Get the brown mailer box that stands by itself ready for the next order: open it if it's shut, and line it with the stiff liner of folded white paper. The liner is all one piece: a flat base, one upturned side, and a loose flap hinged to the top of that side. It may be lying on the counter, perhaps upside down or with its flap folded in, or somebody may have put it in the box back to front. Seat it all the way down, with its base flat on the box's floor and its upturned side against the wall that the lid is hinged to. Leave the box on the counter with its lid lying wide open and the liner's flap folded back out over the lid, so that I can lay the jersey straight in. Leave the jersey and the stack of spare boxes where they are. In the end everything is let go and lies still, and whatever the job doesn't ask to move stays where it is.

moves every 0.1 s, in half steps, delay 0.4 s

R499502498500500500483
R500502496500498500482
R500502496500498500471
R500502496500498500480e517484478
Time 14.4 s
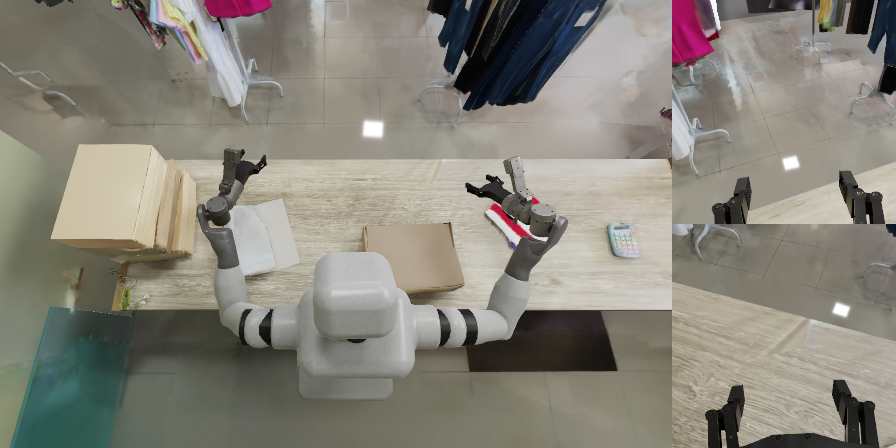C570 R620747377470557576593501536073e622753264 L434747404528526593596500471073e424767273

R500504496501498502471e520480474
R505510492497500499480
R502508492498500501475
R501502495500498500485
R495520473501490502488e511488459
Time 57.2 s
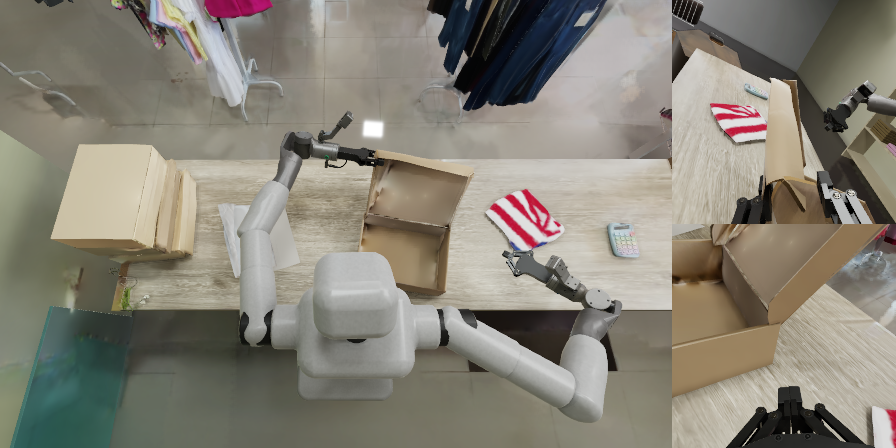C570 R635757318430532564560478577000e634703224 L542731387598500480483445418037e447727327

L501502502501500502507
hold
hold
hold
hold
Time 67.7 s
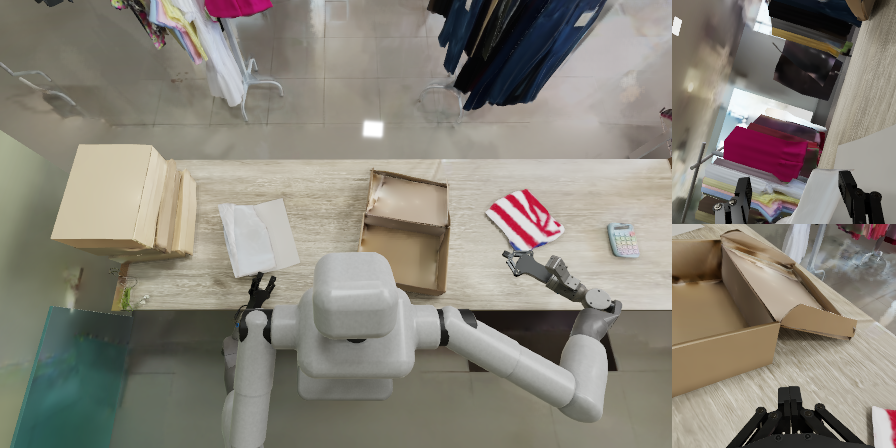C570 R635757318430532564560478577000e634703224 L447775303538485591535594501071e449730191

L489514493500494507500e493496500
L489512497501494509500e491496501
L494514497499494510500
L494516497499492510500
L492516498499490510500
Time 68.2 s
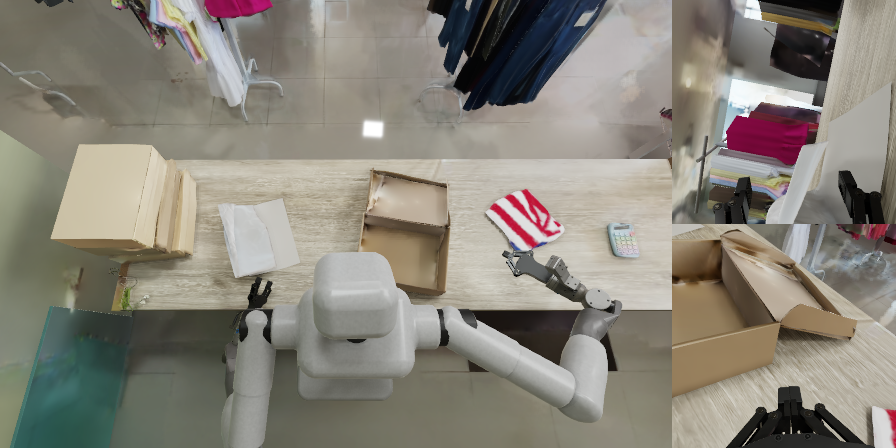C570 R635757318430532564560478577000e634703224 L444781301533489594525597502071e448730191

L493514500502490511500
L497510499500494507500e490496499
L499504498e483492499
L504504495
hold
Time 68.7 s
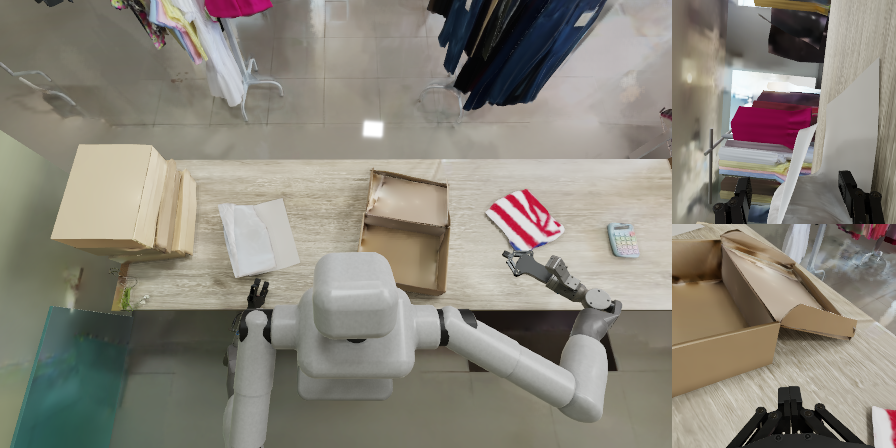C570 R635757318430532564560478577000e634703224 L441784301527492596515599504071e449730191

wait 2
L506498522
L512496544
L516490558
L516490558503502501500e478526513
L515488556e471524515
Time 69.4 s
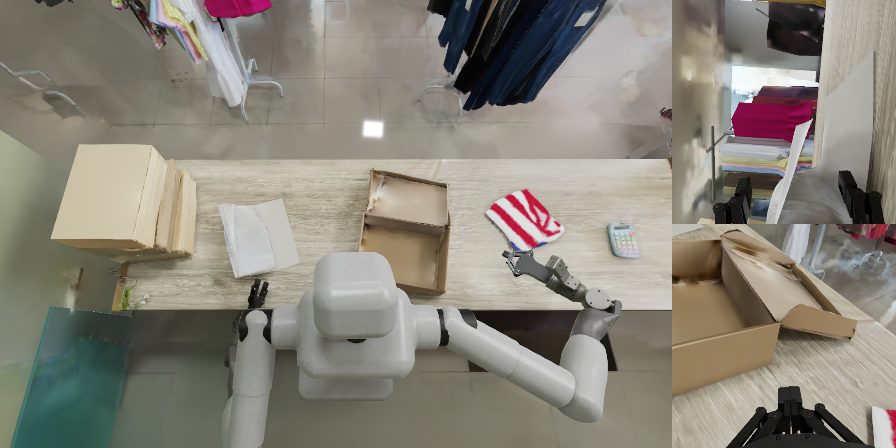C570 R635757318430532564560478577000e634703224 L441786301526493596513599503071e448729191

L516492551
L511492535
L505476516502500499472
L500462504502500499472
L499456498500500500460e488468488
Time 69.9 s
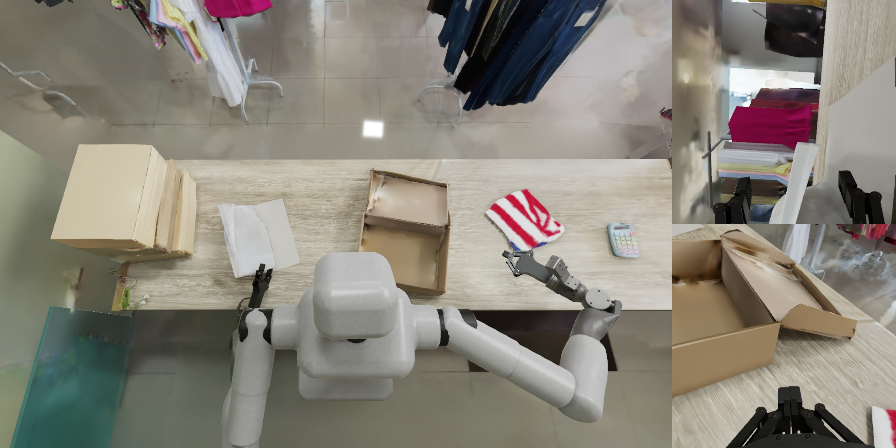C570 R635757318430532564560478577000e634703224 L445784314526494596512599503071e445734193

L499456498500500500467e490464487
L502474499501502502464
L500492500500500500478
L500500500500500500493
hold
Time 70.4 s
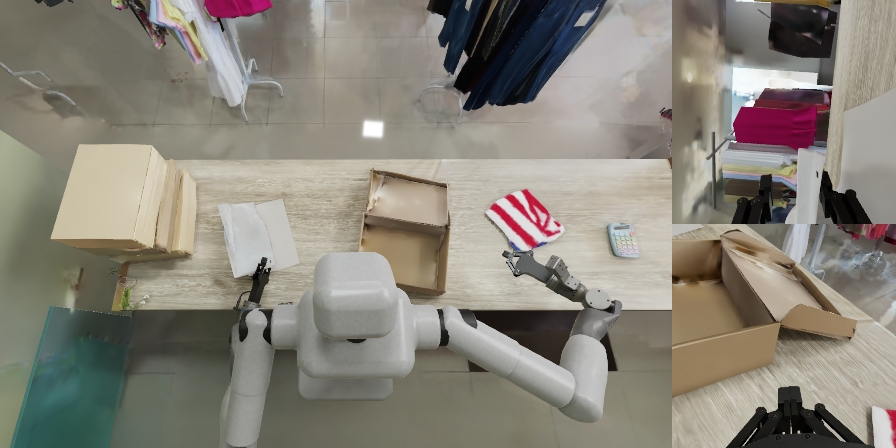C570 R635757318430532564560478577000e634703224 L445777318526493596513599504029e444733193

hold
hold
hold
hold
hold
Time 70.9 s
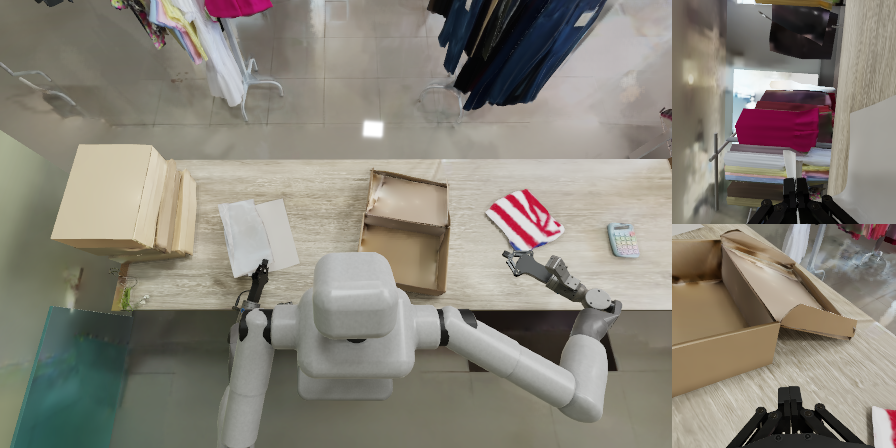C570 R635757318430532564560478577000e634703224 L446775318527492596513599504001e443730192

hold
L498462513501504495499
L495426524501510490499
L498410532504514491499
L498412536504516491499
L497412539504518491499
L498414540504520491499e454506520
L499416542503522489499e446512527
L497412546506522490499
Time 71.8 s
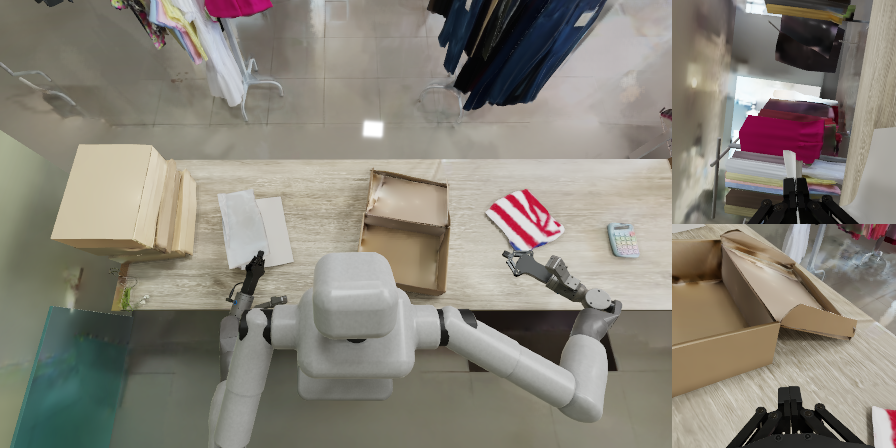C570 R635757318430532564560478577000e634703224 L444761323532489594521598504001e438728193

L499416545504526491499
L499418545503528489499
L499456526501516495499e453496535
L502490508e493506509
hold
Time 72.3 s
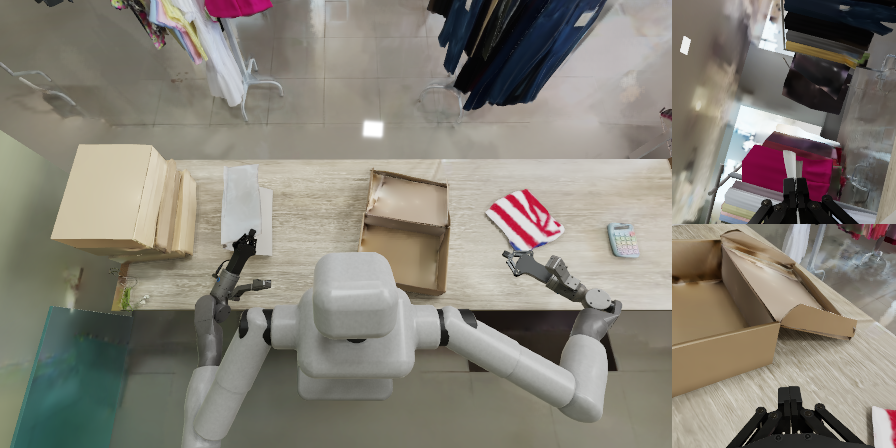C570 R635757318430532564560478577000e634703224 L442739334547482587534594501001e423728199

hold
hold
hold
hold
hold
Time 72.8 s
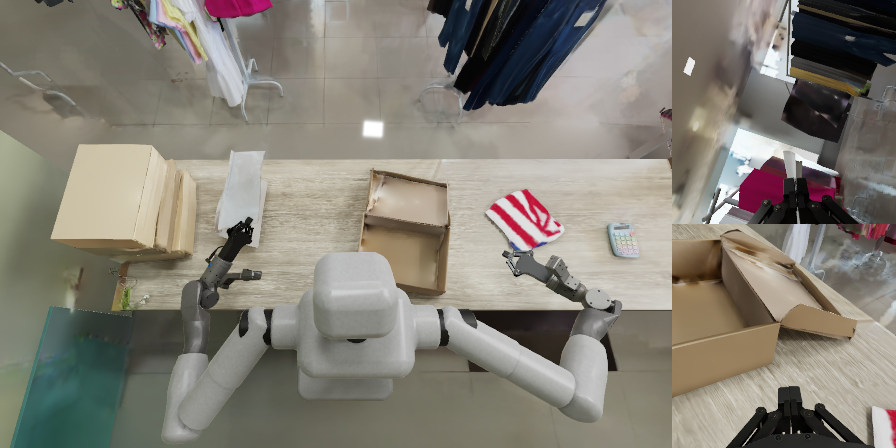C570 R635757318430532564560478577000e634703224 L442731338554479582537593499001e413727206

hold
hold
hold
hold
hold
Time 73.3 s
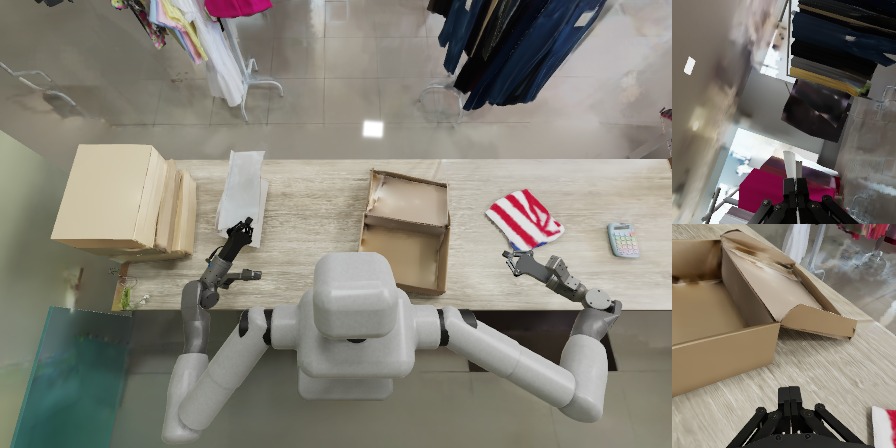C570 R635757318430532564560478577000e634703224 L442731338554479582538593499001e413727206

hold
hold
hold
hold
hold
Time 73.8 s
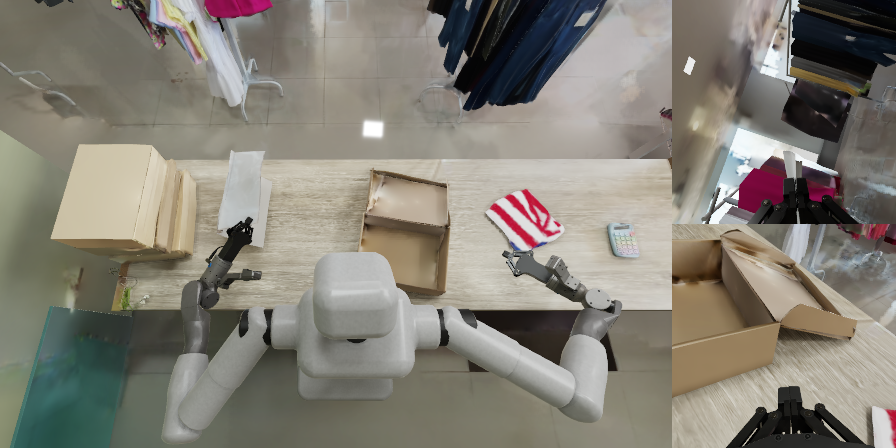C570 R635757318430532564560478577000e634703224 L442731338554479582538593499001e413727206

hold
hold
hold
hold
hold
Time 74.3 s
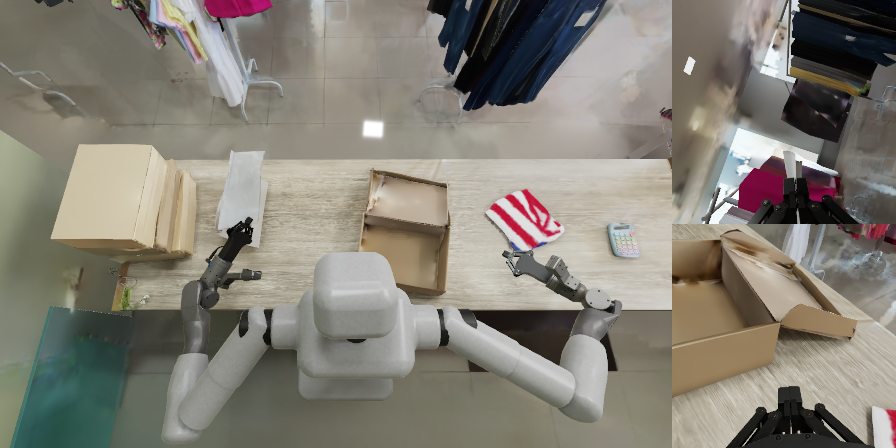C570 R635757318430532564560478577000e634703224 L442731338554479582538593499001e413727206

hold
hold
L514490524498500489499
L529480548499498479499
L541474554500500477499
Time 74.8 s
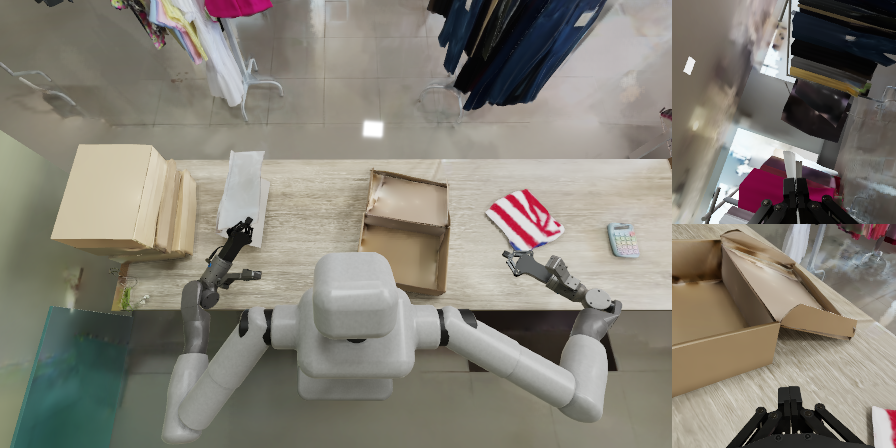C570 R635757318430532564560478577000e634703224 L442731338554479582538593499001e412727207

L543472553500502477499
L545470552500504477499
L545468552500504477499
L530480531502502487499e485526541
L532478527502504487499e489526544
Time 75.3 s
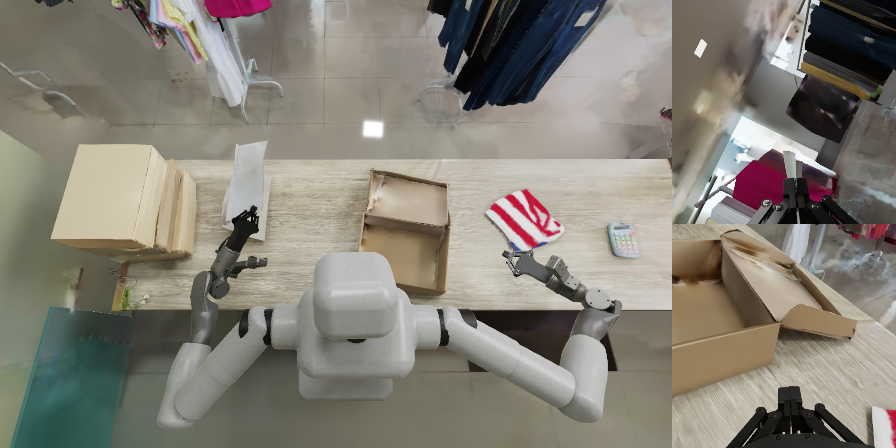C570 R635757318430532564560478577000e634703224 L447727348548473583551586499001e407731213

L538470540499504479499
L548462546501508478499
L534476526503506489499
L543466530501510486499
L562450542498516473499
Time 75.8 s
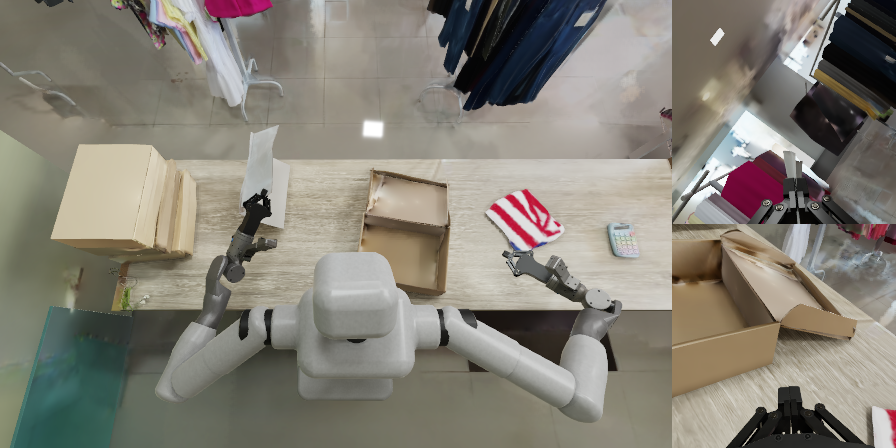C570 R635757318430532564560478577000e634703224 L455721359543465583565576497001e401737227

L579430532501524474499
L581428519501528478499
L573428506499530482499
L568430497497532483500
L564430490498532485499
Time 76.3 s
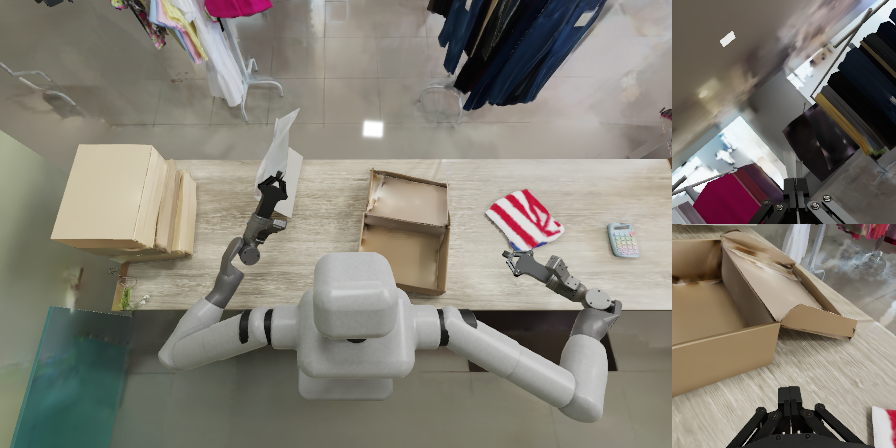C570 R635757318430532564560478577000e634703224 L468711368544458579579561489001e397743246

L562434487498532485499
L557438487495532484500
L554442489493530483499
L549446489493530483499
L547452489491530485499
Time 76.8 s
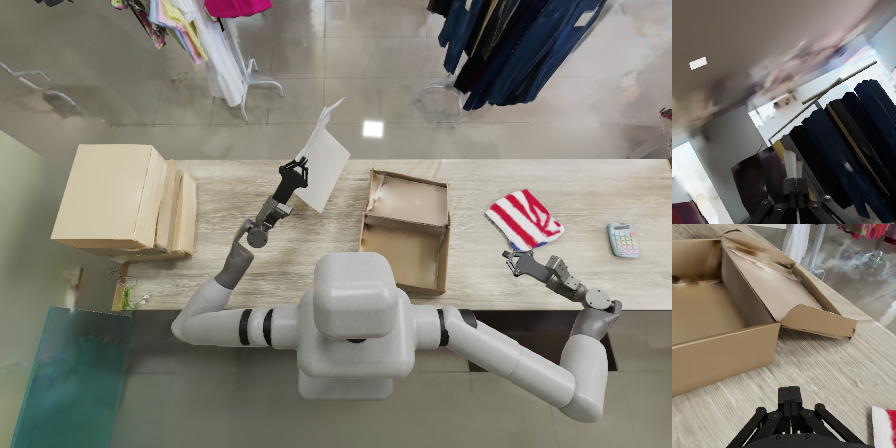C570 R635757318430532564560478577000e634703224 L486695368558452566581546463001e400749263

L541460490489528486499
L540464488488528484499
L540472488486528485499
L539476487486530488499
L536482486486530488499
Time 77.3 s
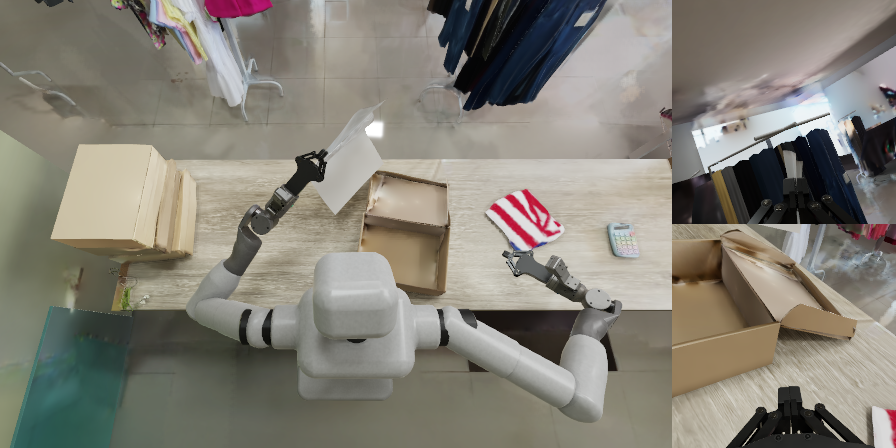C570 R635757318430532564560478577000e634703224 L499681365568448553572530437001e407753277

L533486485486528488499
L535494484482528490499
L534498482483530491499
L533504481484530493499
L534508482483528494499
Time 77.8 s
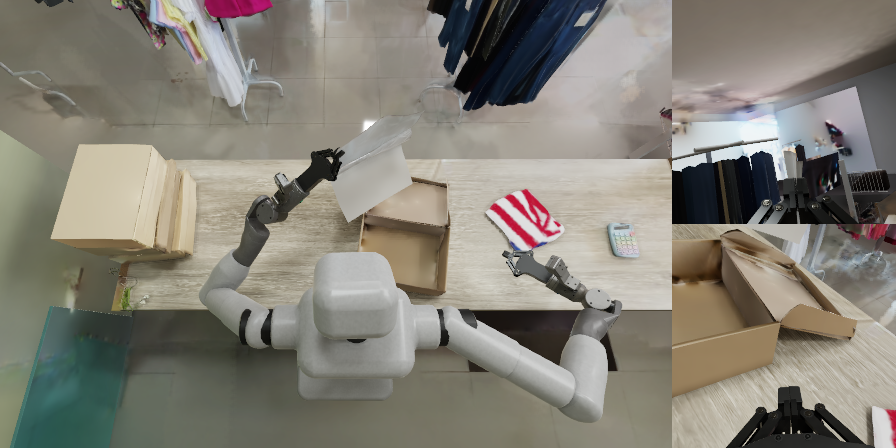C570 R635757318430532564560478577000e634703224 L509675361574445540554511416001e413755286

L536512479483530494499e528514511
L538514478483530494499e529514510
L540520477481530495499
L541524471480532498499
L539524472484528500499
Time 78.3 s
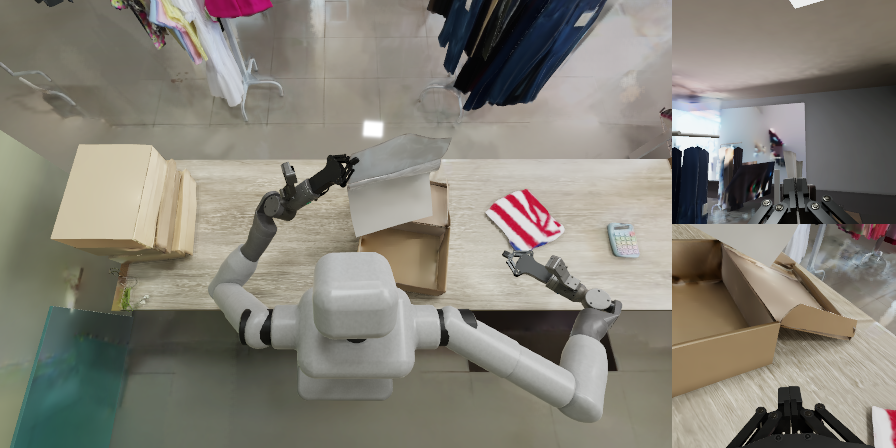C570 R635757318430532564560478577000e634703224 L518675355579445527528493404001e419757290

L533522478487522501499
L528518481488520500499
L515510491495510499499
L512508493496508500499
L514510492494510501499
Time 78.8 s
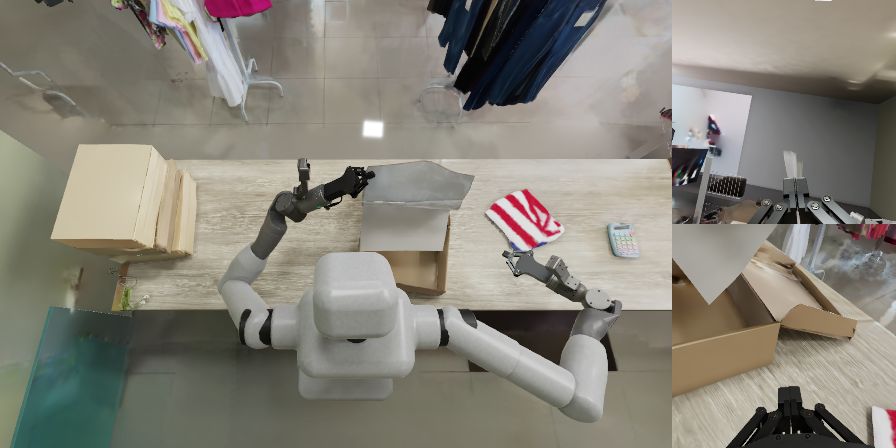C570 R635757318430532564560478577000e634703224 L528680348583446513501477403001e424760292

L514512492496508500499
L510510494496506500499
L510510494496506500499
L511510496496506500499
L511508496496508500499
